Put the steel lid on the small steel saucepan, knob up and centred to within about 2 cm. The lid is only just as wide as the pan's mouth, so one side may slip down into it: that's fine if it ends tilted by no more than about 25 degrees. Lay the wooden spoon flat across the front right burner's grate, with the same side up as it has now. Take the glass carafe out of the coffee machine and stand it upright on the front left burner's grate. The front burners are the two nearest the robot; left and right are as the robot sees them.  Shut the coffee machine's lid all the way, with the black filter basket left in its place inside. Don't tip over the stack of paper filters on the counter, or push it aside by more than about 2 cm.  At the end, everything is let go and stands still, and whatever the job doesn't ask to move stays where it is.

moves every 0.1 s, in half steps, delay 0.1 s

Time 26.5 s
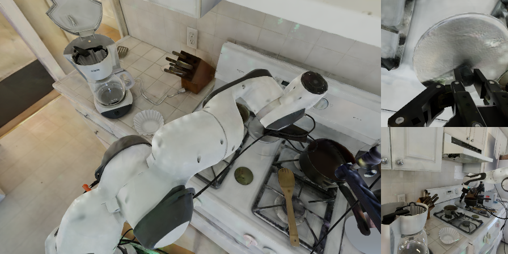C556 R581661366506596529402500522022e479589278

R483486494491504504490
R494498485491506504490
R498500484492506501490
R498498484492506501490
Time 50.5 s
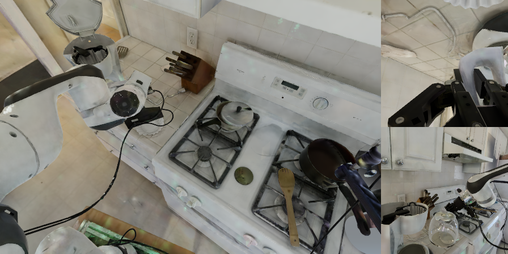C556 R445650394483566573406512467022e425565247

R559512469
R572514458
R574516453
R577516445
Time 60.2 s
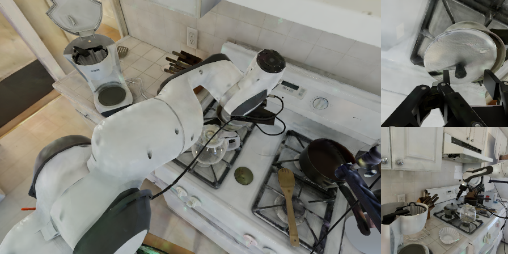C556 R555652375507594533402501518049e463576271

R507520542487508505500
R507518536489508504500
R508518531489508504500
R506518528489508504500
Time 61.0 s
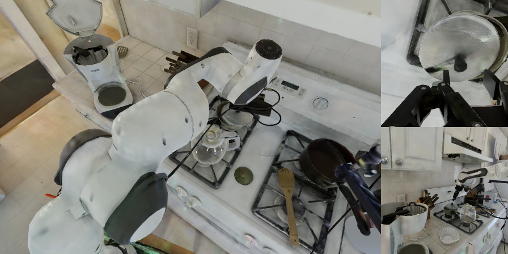C556 R555654382506596528403499522049e467581278

R504512509492504501500
R502510506492504501500
R502510506492504501500
R501510504492504501500
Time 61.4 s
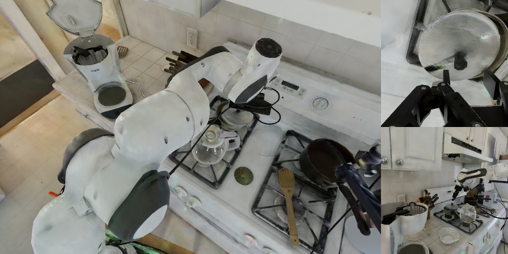C556 R555655383506596528403499523049e468583279

R502510506494502500500
R502508506
R503504503
hold
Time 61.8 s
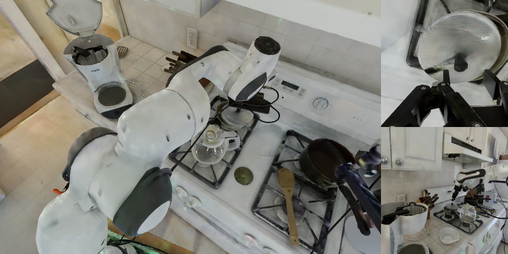C556 R555656384506597525403500524049e469584280

hold
hold
hold
hold
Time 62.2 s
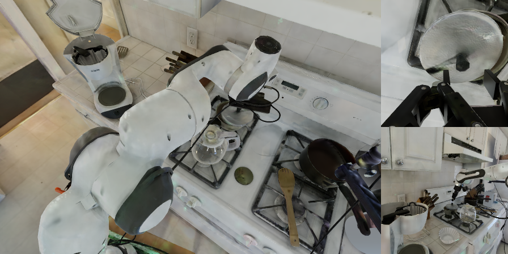C556 R556656384506597525403500524049e469584281

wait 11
R499524503
R501544508
R502546510
R506546515
R512542519
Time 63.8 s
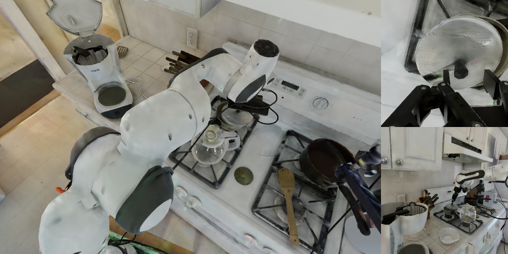C556 R555661383504597523403499524049e469585281

R512536521505500496500
R512530521505500496500
R512524519505500496500
R513518518505500496500
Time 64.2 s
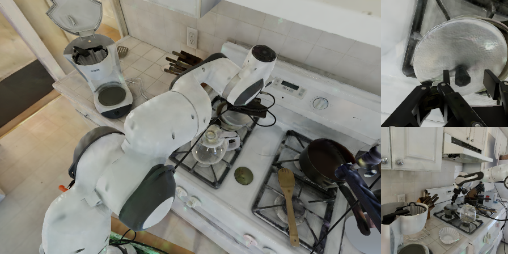C556 R555664384504597523403499524049e470586282

R513512517505500496500
R513510517505500496500
R512508515505500496500
R512508515505500496500
R512508515505500496500
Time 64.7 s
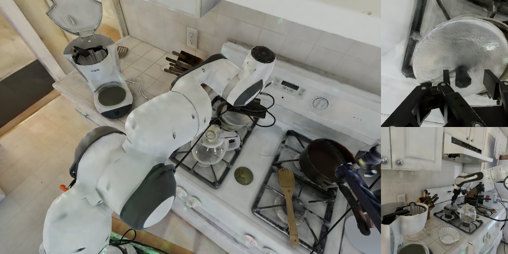C556 R555665384505597523403499524049e470586283

R509510514
R505508509
R502504506
hold
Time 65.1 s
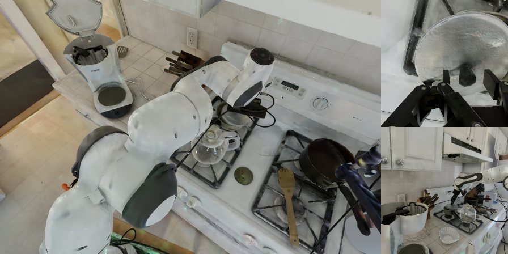C556 R556667386506597524403500524049e471587283

R498496501500500500460
R500496500500500500460
R500496500500500500460
R500496500500500500464
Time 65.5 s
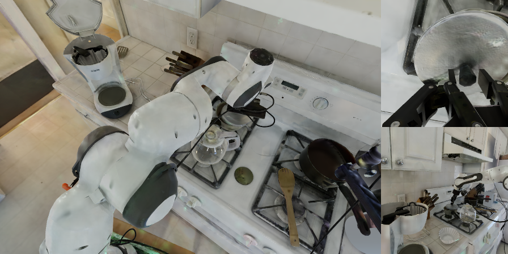C556 R556667386506597524403500524027e471587283

R500496500500500500474
R500496500500500500478
R500496500500500500478
R500496500500500500478
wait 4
R497488499
R497482499
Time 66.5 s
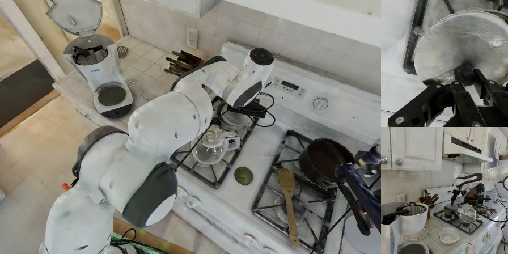C556 R556666386507597525403500524022e471587283

R492484501
R486490503
R485502501
R487510501
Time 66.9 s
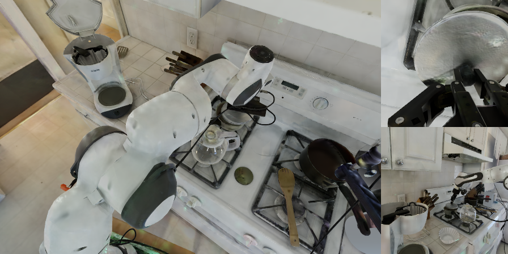C556 R556664387507596526403501524022e470586283

R490514497
R493516494
R495516493
R495518493
R495516493499502503526
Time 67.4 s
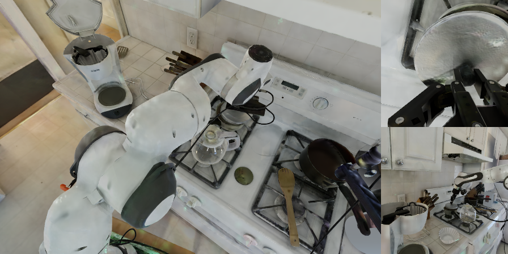C556 R555664388507596526403501523022e470586283

R495516493499502503526
R496514495499502503526
R496514495499502503517
R496514495499502503508
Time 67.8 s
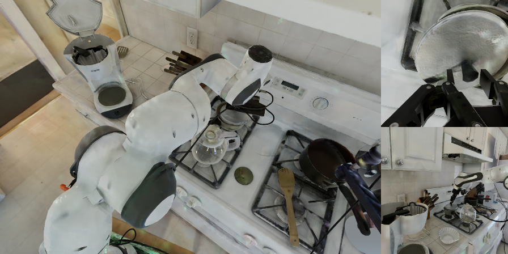C556 R555665387506596525403500523048e470586283

R497510497
R499506498
hold
hold
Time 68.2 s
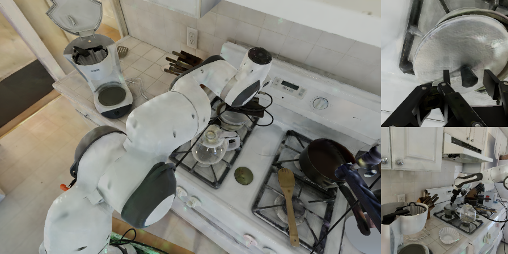C556 R554666387506597525403500523048e470586283

hold
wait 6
R495472493500498496500
R488444485500496496500
R460432485501492491500
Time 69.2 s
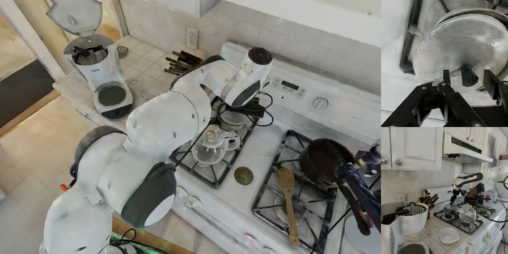C556 R555664387506596526403500524048e469585282

R434428484501490487500
R410436483502486484500
R416456483501488485500
R412464482501488485460
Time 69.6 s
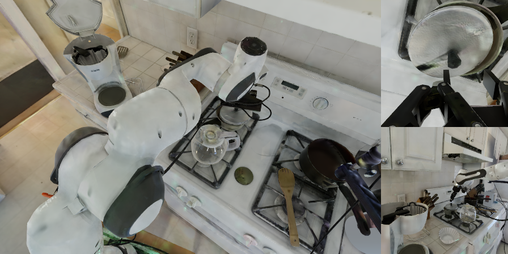C556 R547654388510595529402504520048e463580278

R412468482501488485460
R404466485502488484460
R419470484501492487465
R417466484501492487474
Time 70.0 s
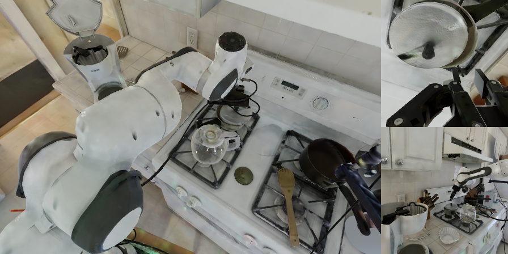C556 R535649389514594532402509515017e456574272

R415464485503490486484
R410460489502488484493
R423468489501490487500
R421466489503490486500
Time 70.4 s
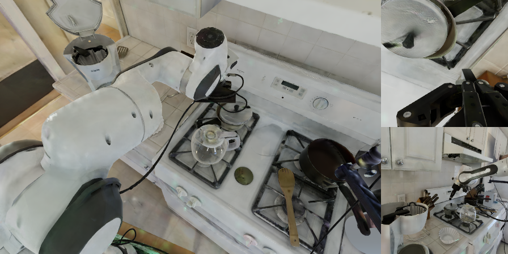C556 R524644390517592535402514511000e450570267

R420464492503490486500
R412460495504490483500
R427466494503490486500
R423464495503490486500
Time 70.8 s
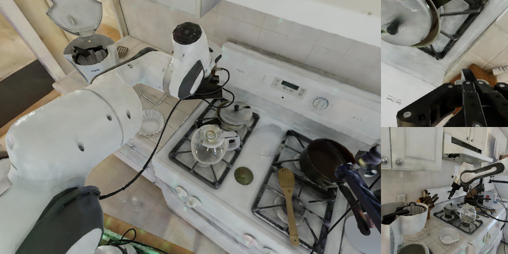C556 R512638392520590540402520506000e444568261

R424462497503490486500
R418460499504488483500
R431466498503490486500
R429466499503490486500
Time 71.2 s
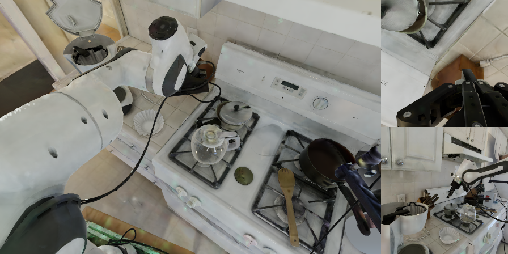C556 R502633393522588543403524502000e440566257

R428462502504488483500
R420458505506486483500
R432466502505490485500
R430464503503490486500
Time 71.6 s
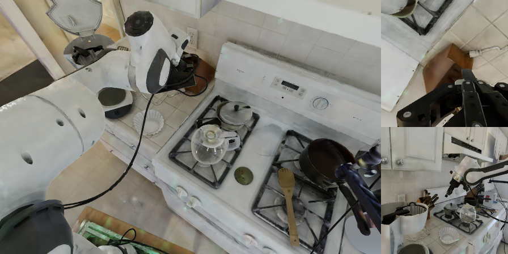C556 R491627396524585547404529497000e437565254

R429462505504488483500
R423458510506486483500
R436466505505488485500
R434464506505488485500
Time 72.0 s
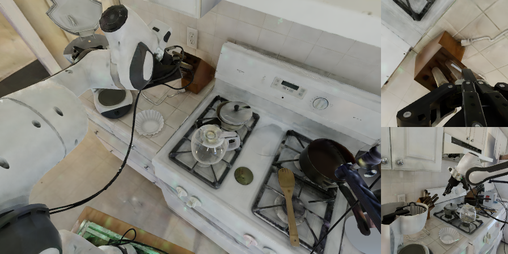C556 R480622399526582551407535492000e434565251

R433462509505488485500
R424458514506486483500
R437466509505490485500
R434464512505488485500
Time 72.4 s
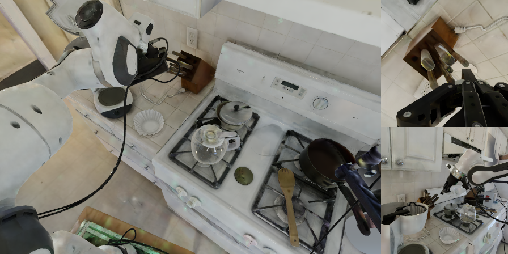C556 R468616402527579556410541486000e432565249

R433462515507488485500
R426456520509486484500
R438462517508488486500
R437460520507488485500
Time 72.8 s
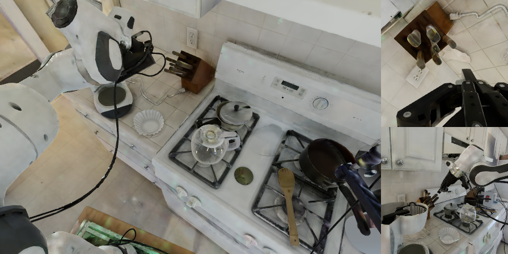C556 R459613404527575560413545482000e430565248

R434458523507486485500
R425454528509486484500
R437460526508488486500
R436460529508488486500
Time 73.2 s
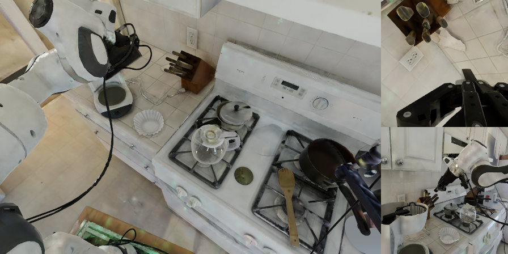C556 R448608407527572564417551478000e429565248

R433462532508486486500
R424460537510484486500
R436466535508488488500
R433468536508488488500
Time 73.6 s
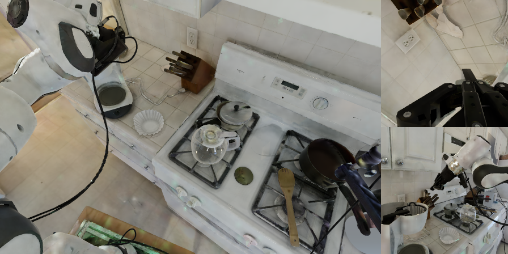C556 R437604410526567569421556475000e428565248

R429468540510486488500
R419466546511484485500
R433472538508486488500
R429472540509486490500
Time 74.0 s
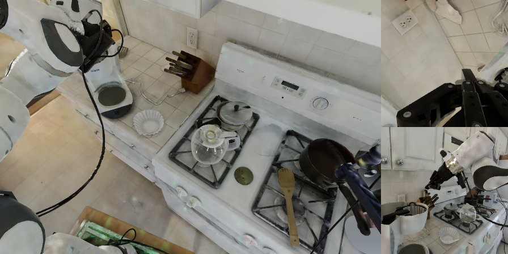C556 R425600414524563574427562471000e428565251

R426472543511486489500
R417470547512484487500
R429476540509488490500
R428476540509488490500
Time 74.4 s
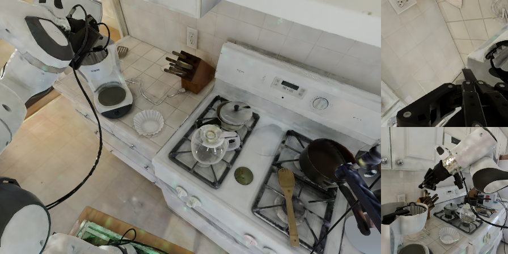C556 R415598418522558578432566469000e428566253

R425476544511486489500
R416474545513484489500
R429478540512488491500
R428480540512488491500
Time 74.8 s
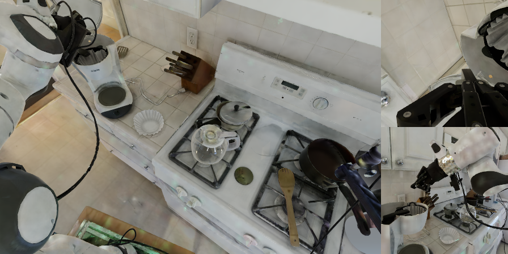C556 R402596422519553583438571468000e428566258

R422480543512486491500
R413480546514484491500
R428484540511488494500
R425486544511488494500
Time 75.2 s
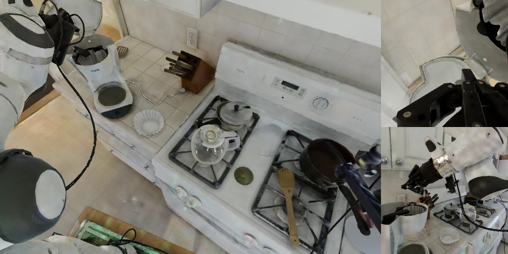C556 R392595425515549586442575467000e428568263

R423486544512488493500
R413484546514488491500
R428486540511490494500
R426488543510490492500
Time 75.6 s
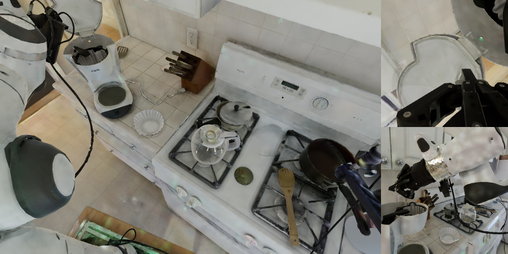C556 R378595430509544589447578467000e428570270

R427488545512492491500
R417490547514492491500
R432492541510496492500
R431494543510496492500
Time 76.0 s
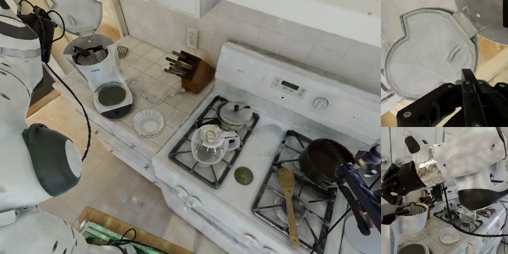C556 R367596433505539592452582468000e427573277

R429492549511496489500
R426492552513496489500
R435494548512498491500
R446494550510502492500
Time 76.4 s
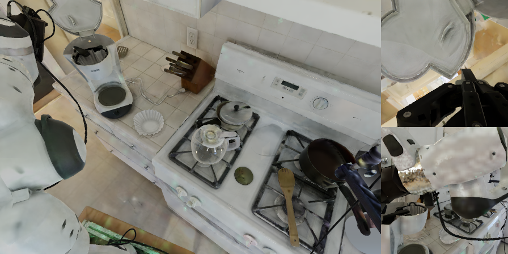C556 R357597437503536593457585469000e425577284

R460492552509504490500
R469490553509506490500
R474490549509506490500
R478490545508506488500
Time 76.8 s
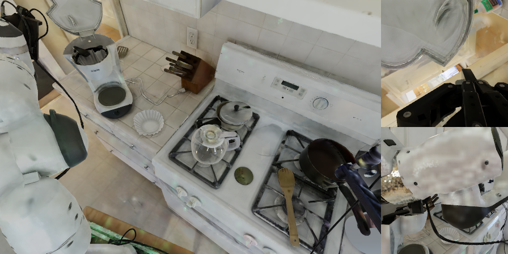C556 R350598442503534594459586471000e422582290

R484490538507506489500
R488488535507504489500
R491486531507504489500
R492486531507504489500
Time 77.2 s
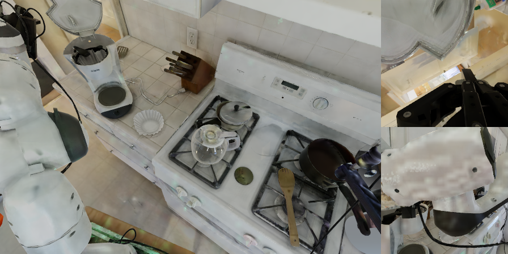C556 R347598445504532595460587472000e419585294

R492488529506506487500
R495488526507506489500
R497490520505504490500
R502488516505504490500
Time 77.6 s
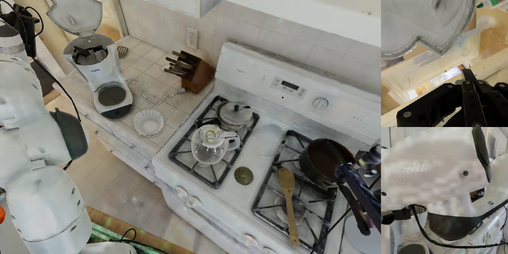C556 R345598447505531595461588473000e417588296

R508488514503504490500
R509486512503504492500
R506488511503504492500
R504490509503504492500
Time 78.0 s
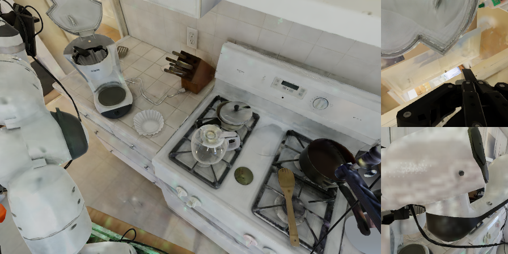C556 R346597448506530595462589474000e416589297

R502494506502504495500
R500498504
hold
hold
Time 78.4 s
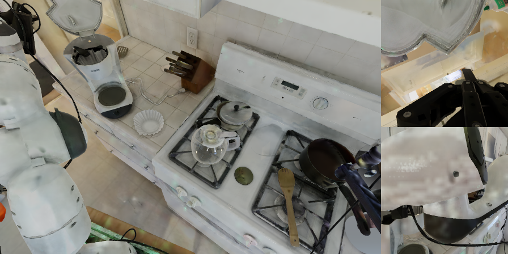C556 R346597449508529595464590475000e415589297

hold
hold
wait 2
R502510523
R506518549500498500500
